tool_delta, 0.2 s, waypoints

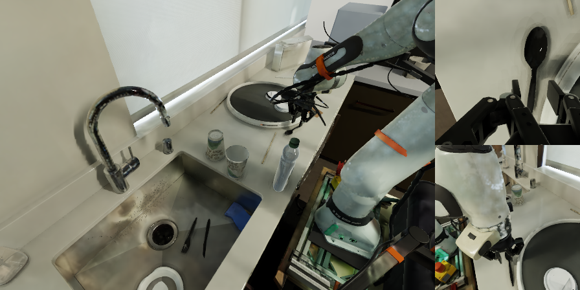R 379 599 795, 0 100 -1, -63 0 78, 36. Camera 824, 0 68 73, 100 0 0

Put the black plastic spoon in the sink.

R501503501500500500499
